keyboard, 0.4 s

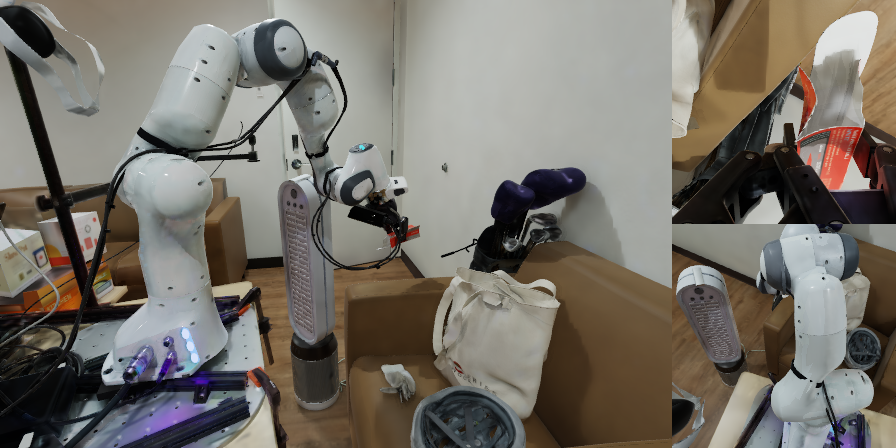R 188 371 1029, 35 88 32, -65 -2 76, 43. Camera 563, -1 30 95, 100 4 0

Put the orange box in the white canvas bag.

> d45 r4 s10 k10 q18 l6 x40
